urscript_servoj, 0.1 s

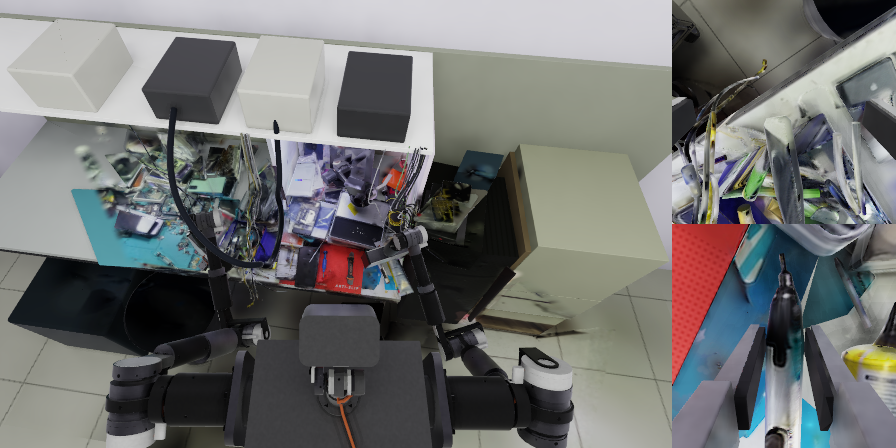R joints 128 -93 -108 -86 9 106 1, 518 -146 41, 27 10 -96, 35 -94 0, 18. L joints -115 -108 85 -106 24 129 -125, 464 423 76, -2 0 -100, 66 75 -1, 82. Camera -85 6 1244, 53 0 -84, 1 -100 0
servoj([2.2361, -1.6275, -1.8795, -1.4981, 0.1656, 1.8530, 0.0141]) # right
rq_move(197) # right
servoj([-2.0048, -1.8768, 1.4768, -1.8543, 0.4210, 2.2557, -2.1881]) # left
rq_move(0) # left

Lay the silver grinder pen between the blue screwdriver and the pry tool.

servoj([2.2301, -1.6270, -1.8792, -1.5041, 0.1625, 1.8425, 0.0215]) # right
rq_move(232) # right
servoj([-1.9996, -1.8803, 1.4778, -1.8562, 0.4210, 2.2528, -2.1890]) # left
